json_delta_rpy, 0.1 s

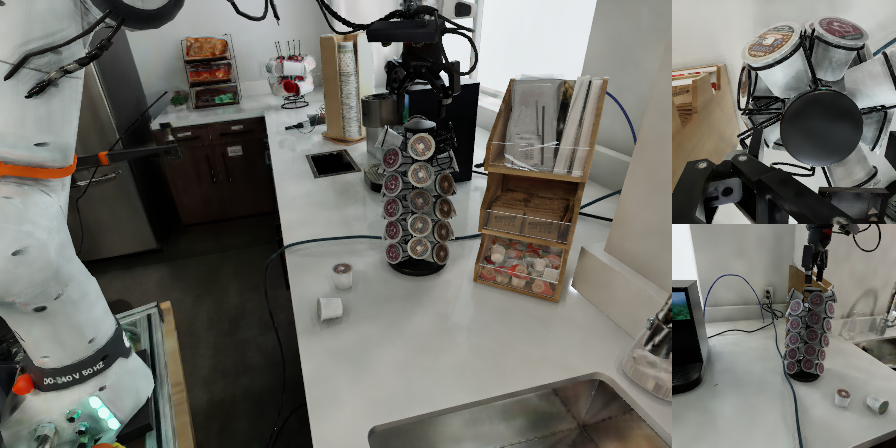R 680 86 357, -3 0 -100, -40 92 1, 88. Camera 196 -556 561, 34 80 -49, 90 -44 -9

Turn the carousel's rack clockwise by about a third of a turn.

{"arm": {"position": {"x": -0.2, "y": 0.4, "z": -3.0}}}
